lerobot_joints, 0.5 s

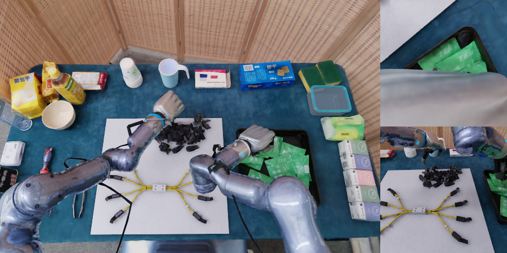R joints 82 -105 26 -59 38 93 -77, 445 -242 77, 0 0 -100, 82 -57 0, 37, tips -24 89 119, -39 123 139, -48 81 99, -53 75 77, -67 75 62. L joints -83 -98 -10 -54 23 27 67, 572 60 77, 18 18 -97, 72 -69 0, 64, tips 1 79 132, 15 134 149, 21 86 90, 34 80 75, 51 84 68. Camera 222 -29 840, 37 1 -93, 1 -100 0
{"right_j1.pos": 82.3, "right_j2.pos": -104.6, "right_j3.pos": 26.4, "right_j4.pos": -59.0, "right_j5.pos": 37.7, "right_j6.pos": 93.2, "right_j7.pos": -76.6, "right_grip.pos": 37, "right_thumb_x.pos": -23.8, "right_thumb_y.pos": 89.2, "right_thumb_z.pos": 119.4, "right_index_x.pos": -38.6, "right_index_y.pos": 123.2, "right_index_z.pos": 139.0, "right_middle_x.pos": -48.0, "right_middle_y.pos": 80.8, "right_middle_z.pos": 98.7, "right_ring_x.pos": -53.2, "right_ring_y.pos": 75.3, "right_ring_z.pos": 77.3, "right_little_x.pos": -67.2, "right_little_y.pos": 75.3, "right_little_z.pos": 62.1, "left_j1.pos": -83.1, "left_j2.pos": -97.7, "left_j3.pos": -9.7, "left_j4.pos": -53.8, "left_j5.pos": 22.8, "left_j6.pos": 26.7, "left_j7.pos": 67.1, "left_grip.pos": 62, "left_thumb_x.pos": 0.8, "left_thumb_y.pos": 79.4, "left_thumb_z.pos": 132.5, "left_index_x.pos": 14.9, "left_index_y.pos": 134.0, "left_index_z.pos": 149.2, "left_middle_x.pos": 21.0, "left_middle_y.pos": 85.7, "left_middle_z.pos": 90.0, "left_ring_x.pos": 34.0, "left_ring_y.pos": 79.6, "left_ring_z.pos": 75.2, "left_little_x.pos": 50.9, "left_little_y.pos": 83.6, "left_little_z.pos": 68.4}

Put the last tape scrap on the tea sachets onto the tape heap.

{"right_j1.pos": 85.6, "right_j2.pos": -105.5, "right_j3.pos": 25.5, "right_j4.pos": -58.4, "right_j5.pos": 36.4, "right_j6.pos": 88.6, "right_j7.pos": -83.0, "right_grip.pos": 27, "right_thumb_x.pos": -23.9, "right_thumb_y.pos": 89.1, "right_thumb_z.pos": 119.5, "right_index_x.pos": -38.6, "right_index_y.pos": 123.2, "right_index_z.pos": 139.0, "right_middle_x.pos": -48.0, "right_middle_y.pos": 80.8, "right_middle_z.pos": 98.7, "right_ring_x.pos": -53.2, "right_ring_y.pos": 75.3, "right_ring_z.pos": 77.3, "right_little_x.pos": -67.2, "right_little_y.pos": 75.3, "right_little_z.pos": 62.1, "left_j1.pos": -77.8, "left_j2.pos": -91.0, "left_j3.pos": -8.8, "left_j4.pos": -69.1, "left_j5.pos": 23.0, "left_j6.pos": 34.5, "left_j7.pos": 67.4, "left_grip.pos": 57, "left_thumb_x.pos": 0.7, "left_thumb_y.pos": 79.8, "left_thumb_z.pos": 132.1, "left_index_x.pos": 14.9, "left_index_y.pos": 133.4, "left_index_z.pos": 149.1, "left_middle_x.pos": 21.0, "left_middle_y.pos": 85.7, "left_middle_z.pos": 90.0, "left_ring_x.pos": 34.0, "left_ring_y.pos": 79.6, "left_ring_z.pos": 75.2, "left_little_x.pos": 50.9, "left_little_y.pos": 83.6, "left_little_z.pos": 68.4}
